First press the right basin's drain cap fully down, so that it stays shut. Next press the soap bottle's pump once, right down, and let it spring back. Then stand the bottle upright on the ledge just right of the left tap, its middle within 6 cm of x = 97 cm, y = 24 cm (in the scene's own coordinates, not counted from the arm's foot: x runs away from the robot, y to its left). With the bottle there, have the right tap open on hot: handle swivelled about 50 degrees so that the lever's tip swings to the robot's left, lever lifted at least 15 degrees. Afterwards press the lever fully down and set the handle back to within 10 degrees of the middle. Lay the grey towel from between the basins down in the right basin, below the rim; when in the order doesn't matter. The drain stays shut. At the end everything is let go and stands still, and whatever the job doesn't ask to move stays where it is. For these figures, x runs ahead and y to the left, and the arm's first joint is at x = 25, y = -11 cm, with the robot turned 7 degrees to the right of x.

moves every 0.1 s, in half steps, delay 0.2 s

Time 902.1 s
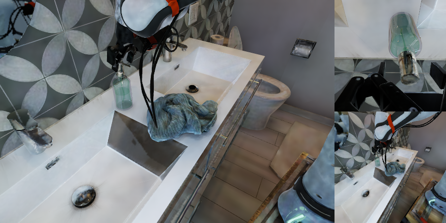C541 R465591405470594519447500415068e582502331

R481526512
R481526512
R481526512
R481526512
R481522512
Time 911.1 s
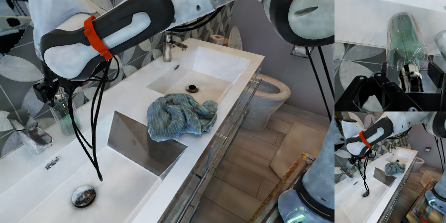C541 R420601372466593514461500408061e555518332

R505488497
R506496499
R506504499
R506506499
R506506499
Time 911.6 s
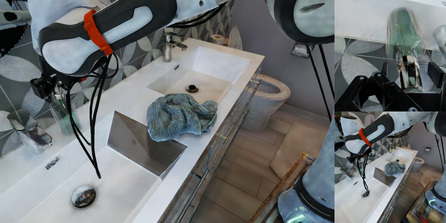C541 R420598372465592515461500408061e556517332

R522462491
R538416486
R568386489496500497514
R597376492492500497514
R614414504487500497511
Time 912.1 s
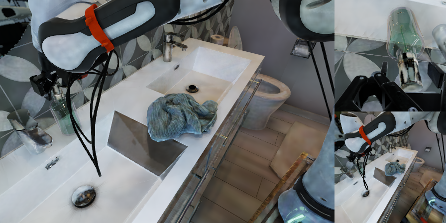C541 R422591372464592516460500408063e560514331

R619458515483496497500
R616496523480494496500
R587514517483494497500
R581516516484494499500
R579512515485494501500
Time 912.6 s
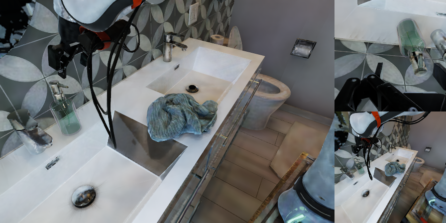C541 R440580377466593510458494409075e574505329

R585508518483492502500
R568500516487494504500
R571498518487494504500
R573500517487494504500
R582502522484492503500
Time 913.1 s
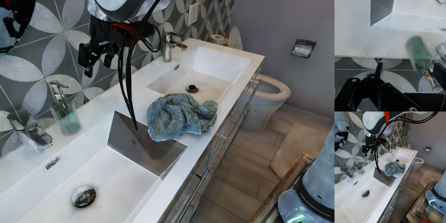C541 R454582382466594502458487410075e582502328

R566500516487492504500
R569498517486494503500
R572498516484494503500
R580498518482492504500
R563496516487492504500
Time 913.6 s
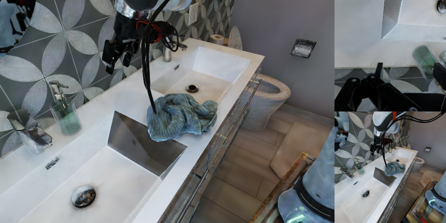C541 R466584387466594496457481412075e588500327

R567496518487492504500
R567496518485492505500
R575496521482494504500
R560494517487494504500
R561492519487494506500
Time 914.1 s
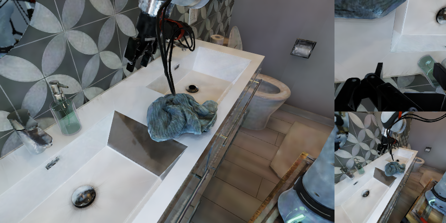C541 R482586393466593487457473414075e594498326

R563492518486492507500
R571494523484492508500
R556492519487492506500
R558492523486494507500
R560492522486494507500
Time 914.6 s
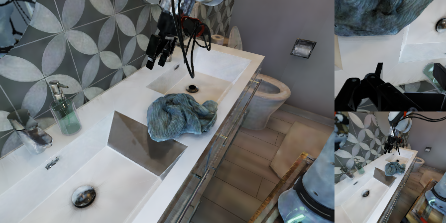C541 R497588399466592480457466416075e598498326

R568494525484494508500
R551492522488494508500
R554492523487494509500
R556494524487494509500
R566496530485494510500
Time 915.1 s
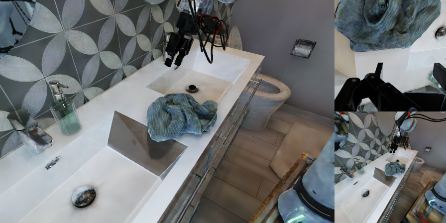C541 R510589403466590473457459420075e600497327

R549496527489494510500
R549504532487494509500
R549512532487494509500
R554520538484494508500
R540516536488494508500
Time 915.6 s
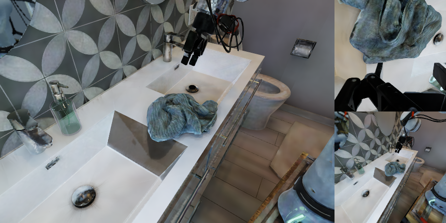C541 R524591407465587466457453423075e602498329

R538522541487494509500
R539526543482494509500
R544532549480494510500
R533524548484494508500
R532532551484494508500
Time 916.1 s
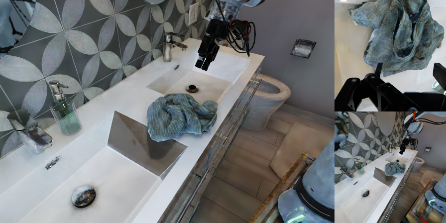C541 R537597411464583457457445428075e600499334

R530538552484494508500
R533542553482494509500
R527536549485496510500
R521534548487496509500
R515530544489496510500
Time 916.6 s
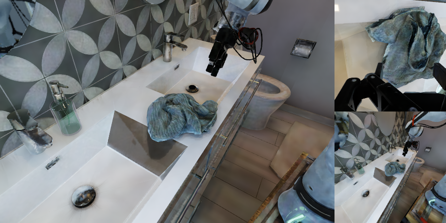C541 R547605415464578449457438435075e596502343

R509524540489494510500
R506520539492494511500
R502514537492494511500
R500512536494496510500
R496508533495496509500
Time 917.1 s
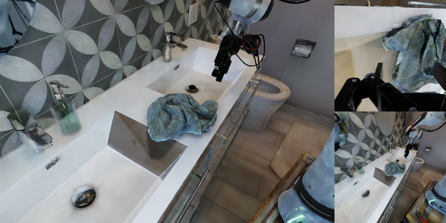C541 R553612418464574444457433439075e593506351

R496506533495496509500
R495506531496496511500
R495506531496496511500
R494504529496496511500
R491500527498496510500
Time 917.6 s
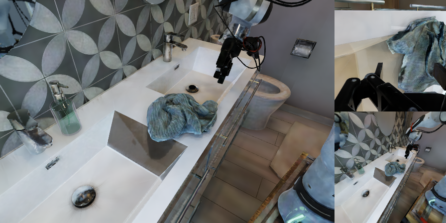C541 R555614420464573442457432441075e592508354

R486498527498496510500
R484494526499496512500
R483494524499496512500
R485494523501496511500
R488496521500496509500
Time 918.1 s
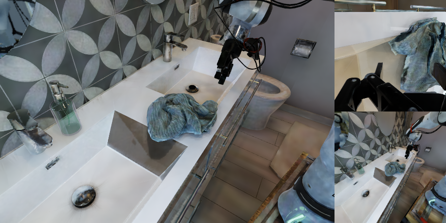C541 R555615420463572441458430442075e592509356

R491498518
R494498510
R496500504
hold
R498498496
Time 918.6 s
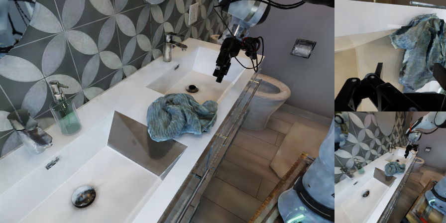C541 R554615423462570440462429441075e591511359

R500496496
R501496497
R503496496
R501496497
R501496497
R500498496
R500498496
R497520475
R492542457
R490562438
R490556449
R486554453506502499500
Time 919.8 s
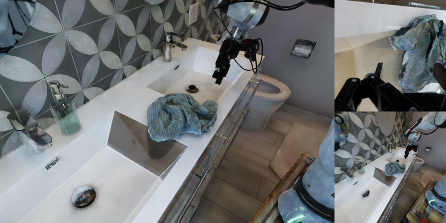C541 R553618420462569438462427442075e591511359

R482550460508502498500
R478550460509502500500
R475550459507502501500
R475552459507502501500
R478552460506502499500
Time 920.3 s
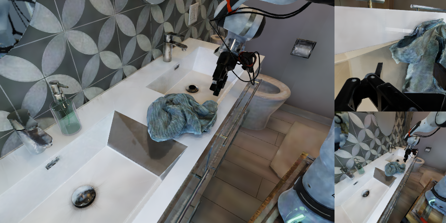C541 R550626412462569438462427443075e590511357

R486540471508502498500
R492526484508502498500
R497516495509502500460
R500508500509502500460
R500508500507502501460
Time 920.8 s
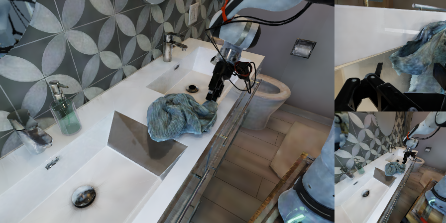C541 R547632407462569438462427443072e588510356

R500508500507502501460
R499508498506502499460
R499506498504500500460
R499502498502500499464
R502502499500500500473
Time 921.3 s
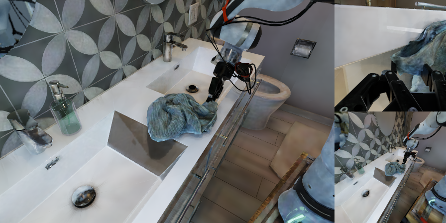C541 R547633407462570440461429441032e589510356

R502500499500500500482
R501500502500500500486
R501500502500500500486
R501500502500500500486
hold
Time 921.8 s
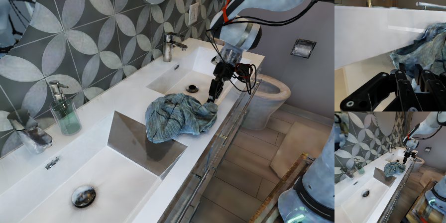C541 R547633407462571441462429441014e589509355

hold
hold
hold
R497482521504502500490
R494464543511506499490
R493448563515508499490
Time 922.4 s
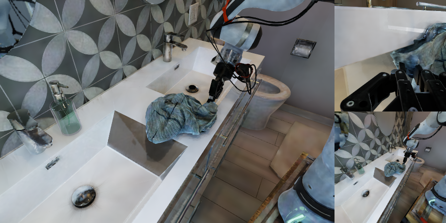C541 R547633407462571441462429441013e589509355

R492436575518510500490
R492432580519512497490
R492432580518512496490
R494452556511510495490
R497472535504506496490
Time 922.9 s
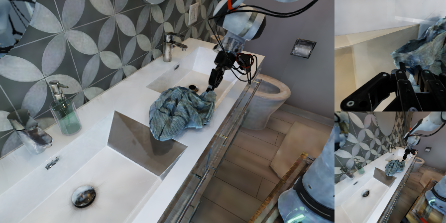C541 R546624417458576450461435435013e591507352

R500492518499504494490
R504502512499502494490
R503502510499502494490
R503502510499502494490
R503502510499502494490
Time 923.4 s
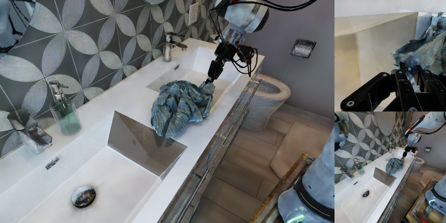C541 R546619421456577454460438433013e593506350

R502502508499500494490
R501504506
R500504504
R498506501
R499506498
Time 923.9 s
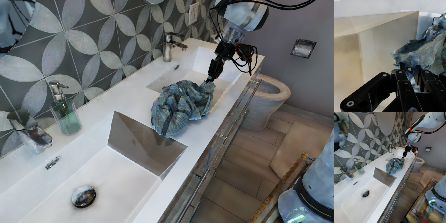C541 R546619423458579455457439434013e592506350

R501504497
hold
hold
R501496497
R501496497
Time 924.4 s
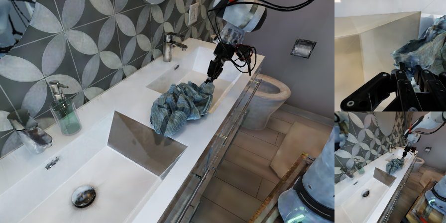C541 R546620423459579454457439434013e592507351

R501496497
R501496497
R499496530504502503490
R496498560506504504490
R493500586510506502490
R494504574508504503490
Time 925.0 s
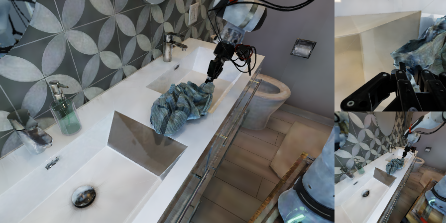C541 R546619425458579455457440433013e591507352

R489510581508504503490
R485510588509506505490
R483510602510506506490
R485510583507506505490
R487512587509504505490
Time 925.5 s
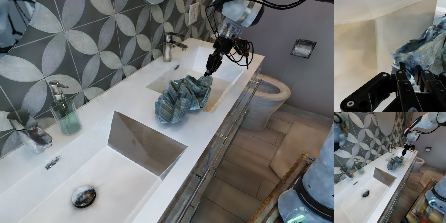C541 R546619437458582461455443431013e590510357

R485512592509504505490
R484510604512504505490
R485510583507504505490
R493516586509504505490
R498522590512504505490
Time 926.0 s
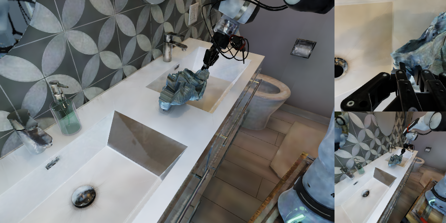C541 R545619453456584468453448429013e588517365

R503524601513506505490
R500520580512504505490
R508530583515502504490
R515538584519502502490
R521544592523502502490
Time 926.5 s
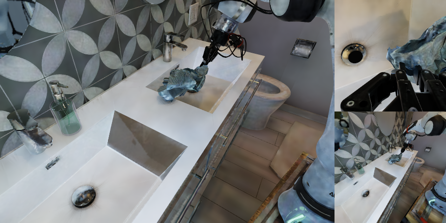C541 R547622466455585473451452428013e587523372

R513536572520500504490
R517538570520500504490
R520540573521500503490
R527546582523500502490
R519538566519500502490
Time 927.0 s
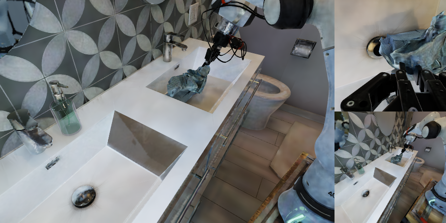C541 R552628477456588482449459425013e588528376

R522546567519498502490
R522552572521498501490
R521550570521498501490
R524558571521498501490
R526562572520498499490
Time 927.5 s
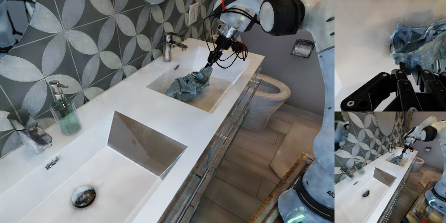C541 R558636489457590492447468422013e589535381

R519550557517498498490
R518550554515498499490
R515548553515498499490
R517548552515496499490
R516542541513496500490
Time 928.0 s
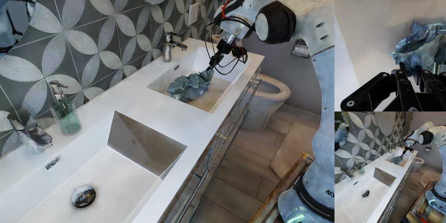C541 R562644497458591498446474420013e590542385

R519542538513496498490
R519540535513496498490
R515536530513496498490
R510532529511496499490
R507528528511496499490
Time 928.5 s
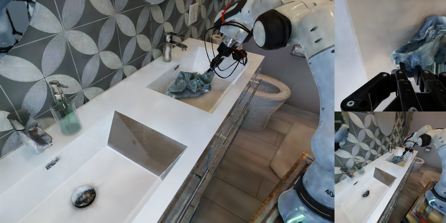C541 R565648501459591501445477420013e591546388

R508532530513496498490
R509536531513496498490
R511540535513496498490
R510538533513498498490
R511538530513498498490
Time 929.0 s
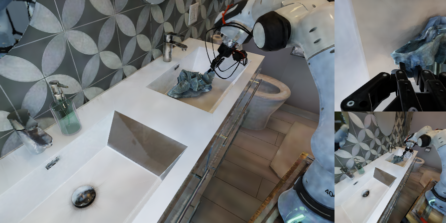C541 R566649502459591502446477419013e591547388

R508538530512498496490
R507536528512498496490
R507536528512498496490
R507536528512498496490
R507536528512498496490
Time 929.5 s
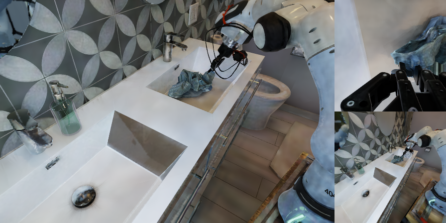C541 R566650503459591502446478419013e592548389

R507536528512498496490
R509536527512498496490
R509536527512498496490
R508536525512498496490
R508536525512498496490
R506536526512498496490
R506536526512498496490
R506534526512498496490
R508534525512498496490
R500500500500500500490
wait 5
R500502500500500500538
R500502500500500500538
R499502498500500500537
R496502497500500500529
R494504496500498500521
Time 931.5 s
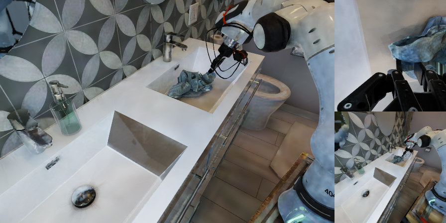C541 R567649503459591503446478419030e591548389

R494504496500498500512
R496502497
hold
hold
hold
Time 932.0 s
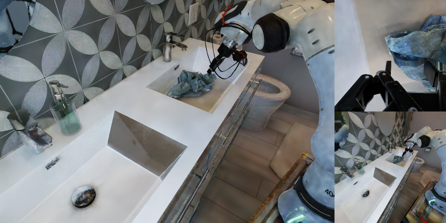C541 R566650503459591502446478419051e591548389

hold
hold
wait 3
R514458497
R530414497
R535374494
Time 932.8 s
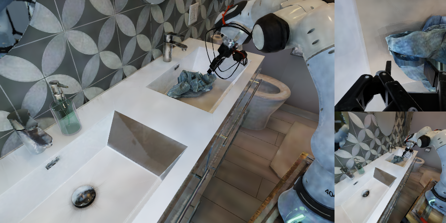C541 R566650503459591503446478419051e591547388

R537346489
R508342471508502503511
R482352455516506505511
R448372436521510507508
R424386424527510509500
